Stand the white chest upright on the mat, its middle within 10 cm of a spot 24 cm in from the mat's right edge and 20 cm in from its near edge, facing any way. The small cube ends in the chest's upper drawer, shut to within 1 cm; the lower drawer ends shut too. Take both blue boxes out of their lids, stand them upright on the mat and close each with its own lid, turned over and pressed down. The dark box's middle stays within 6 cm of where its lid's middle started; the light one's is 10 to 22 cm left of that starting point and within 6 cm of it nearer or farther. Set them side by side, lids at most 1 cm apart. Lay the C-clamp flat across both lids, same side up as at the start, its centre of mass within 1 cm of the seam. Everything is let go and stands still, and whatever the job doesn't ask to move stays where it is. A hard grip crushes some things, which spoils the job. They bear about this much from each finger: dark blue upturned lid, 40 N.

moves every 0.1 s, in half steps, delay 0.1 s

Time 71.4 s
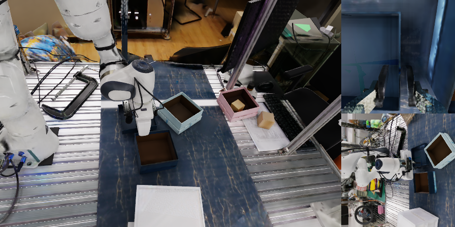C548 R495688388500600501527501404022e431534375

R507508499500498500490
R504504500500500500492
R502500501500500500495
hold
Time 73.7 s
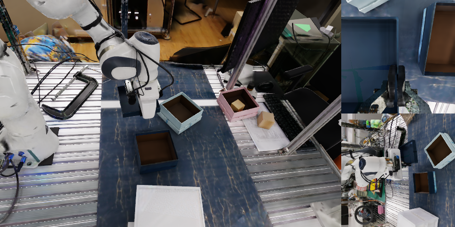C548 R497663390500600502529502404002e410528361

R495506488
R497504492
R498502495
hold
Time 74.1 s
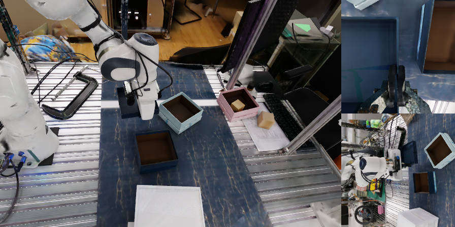C548 R496664388500600500528500404002e410528361

hold
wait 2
R514500487500492500500
R526500475500484500500
R545500456500468500500
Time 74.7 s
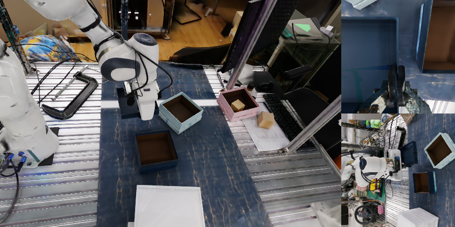C548 R496664388500600500529500404002e410528361

R566498442500458500500
R566500446500462500500
R574504444500460500500
R576506445499456502500
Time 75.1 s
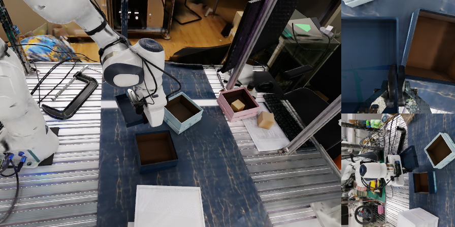C548 R502663379501600500545500411002e412528360

R566508455499462502500
R571508454501460503500
R573508450501456503500
R566506460501462503500
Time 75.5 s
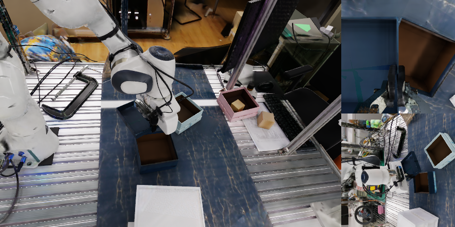C548 R510663371501600499562499421002e418529362

R570506453501460503500
R573506450503458504500
R565506457503462504500
R565510457503464504500
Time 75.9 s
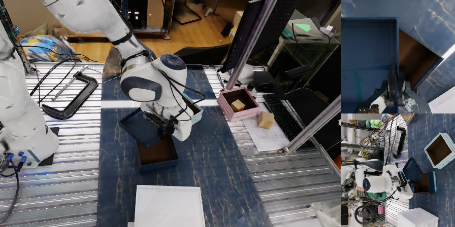C548 R518663363501600499576499435002e424530363

R560514463501466503500
R556516470503470504500
R543514482503478504500
R536520492503484504500
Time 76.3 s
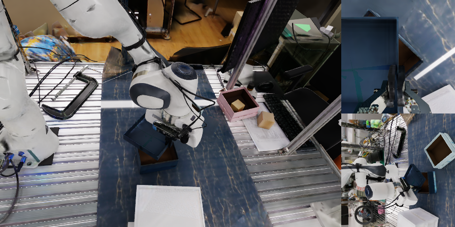C548 R525664356501600499585498448002e429532365

R530526500504488502500
R526528502504490502500
R525528504504492502500
R525524504504492500500
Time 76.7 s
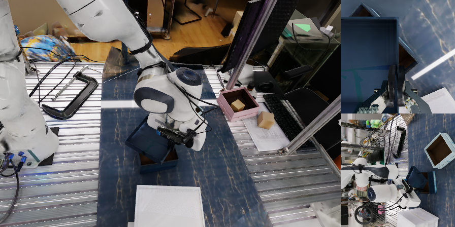C548 R527667354499600498588499452002e433534366

R526524507505494498500
R523524508505496498500
R523526508
R523524508
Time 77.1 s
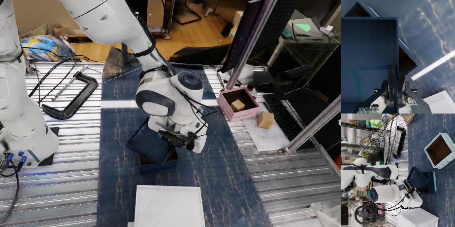C548 R527669354499600498588500453002e436535367

R522520509504496497500
R520514508504496497500
R520510508504496497527
R519508507504496497527
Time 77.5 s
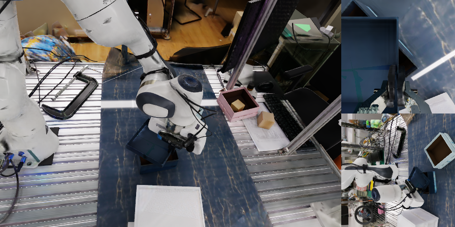C548 R528671353499600498588500453007e437536367

R519506507505496498516
R515508506
R512508504
R506506501
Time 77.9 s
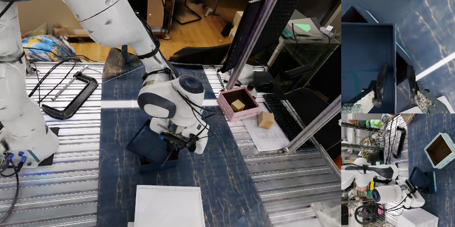C548 R530671354500600500589500454027e438536368

hold
hold
hold
hold
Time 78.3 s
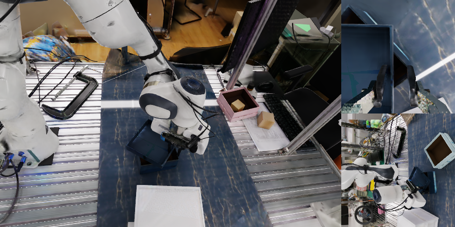C548 R531672354500600500589500454027e439537368

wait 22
R497476501
R496452503497498501500
R489430508494492503540
R489410512488484505540
R484418523479476510539
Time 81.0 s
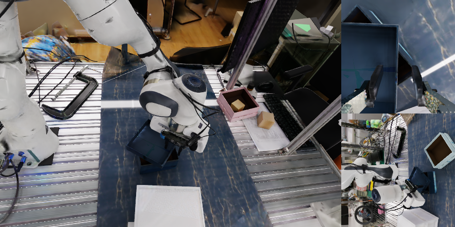C548 R529669355497600500590503457051e437536367

R478434529474470511521
R476454533470466514508
R476468533468464515500
R477474531467462516500
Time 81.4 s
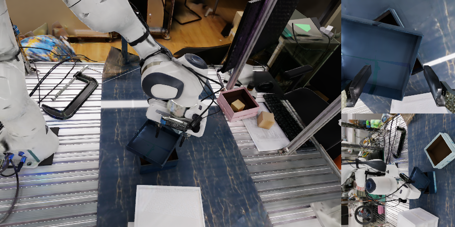C548 R523662361489599488596507473081e431533367

R483472529467462516500
R485468528466462514500
R488468528466462514500
R487468529467462512500
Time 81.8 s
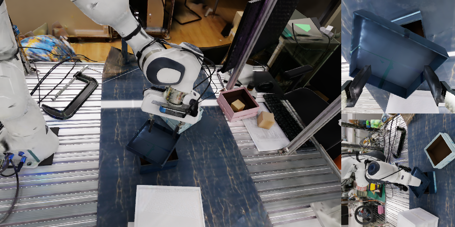C548 R517661367482594471598517493081e430533370

R487468529467460512500
R490470528465460511500
R491470529466458514500
R493470530466458514500
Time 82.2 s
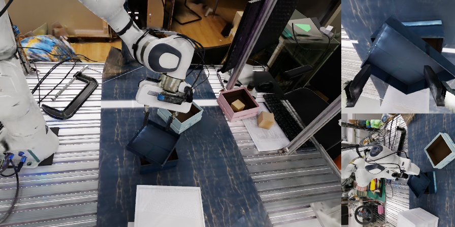C548 R510660373481587454596527510081e429533374

R495472531466456514500
R498474530466456514500
R500478531466454514500
R500478534466454514500
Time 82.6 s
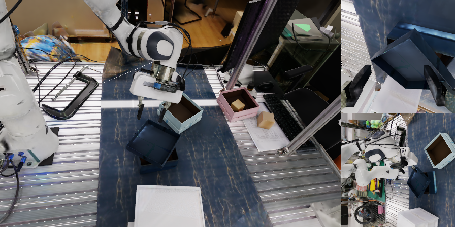C548 R504657379483577438588539526081e428533377

R502478535468454515500
R501478537468454515500
R503476538468454515500
R503478538466454514500
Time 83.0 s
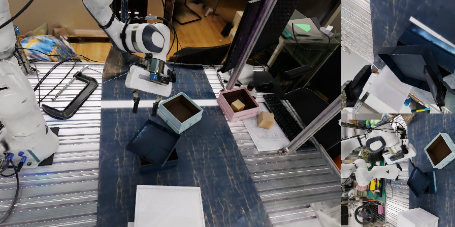C548 R499656384491566425576553538081e428534382

R505478539466454514500
R508484536468454513500
R513488532468454513500
R518494523468454513500
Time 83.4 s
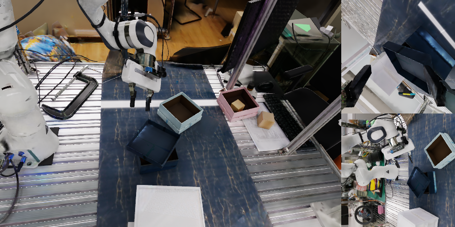C548 R494655389502553415560567544081e428536387

R521500516468454515500
R525508508468452515500
R528512503468452515500
R527514500470452514500
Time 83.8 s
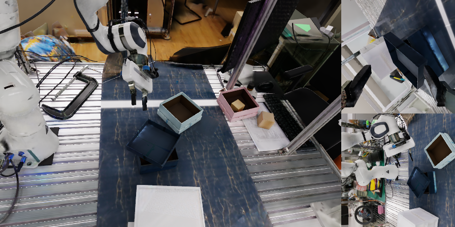C548 R494656391516541410542580544081e428538392

R527514500470452514500
R527514500470452514500
R528516503472452515500
R527516505472450515500
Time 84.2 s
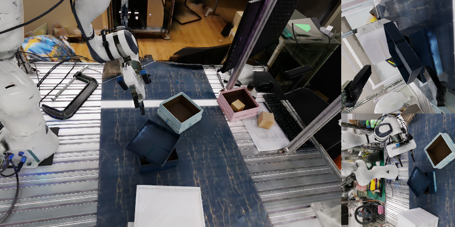C548 R495660390531530410523589538081e430541396

R525516508475452514500
R524512510481462510500
R523512512484466510500
R524512515486466509500
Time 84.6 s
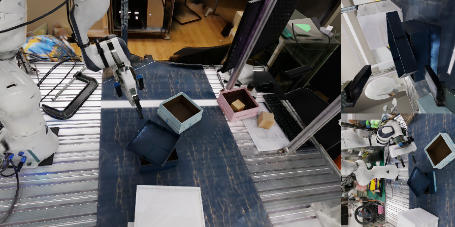C548 R496663389545522413508596528081e431543399

R524512515486464511500
R522512514486466509500
R520512513489468508500
R519508515494476503500
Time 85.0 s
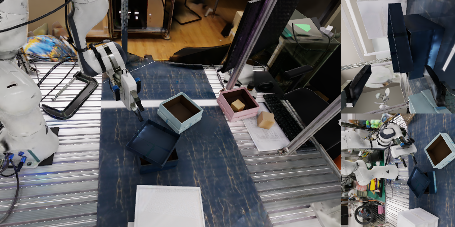C548 R497665388555518418498598520081e431544401

R519504516497482501500
R518500518501486498500
R519498519501488498500
R518496518504488497500
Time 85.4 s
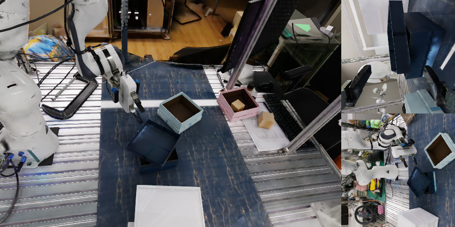C548 R497666388558517420495598517081e431544401

R518496518504488497500
R513496514504492497500
R509496509502496496500
R505496503
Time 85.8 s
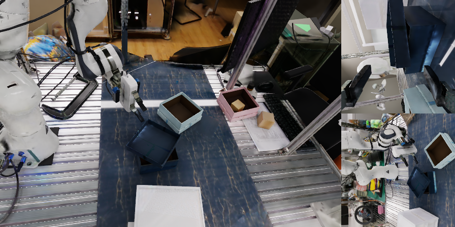C548 R499666390561517423494598517081e431544401

R504496500
R503496499
hold
hold
